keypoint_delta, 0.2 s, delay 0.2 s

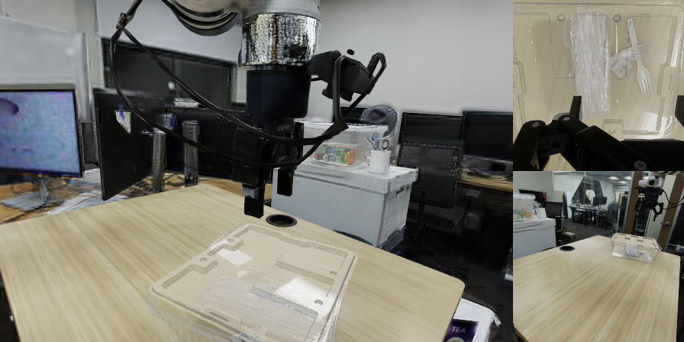R 25 130 355, 1 100 2, -47 2 -88, 88. Camera 343, 1 23 97, 100 -5 0

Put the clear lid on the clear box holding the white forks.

R503502500501502496499498497
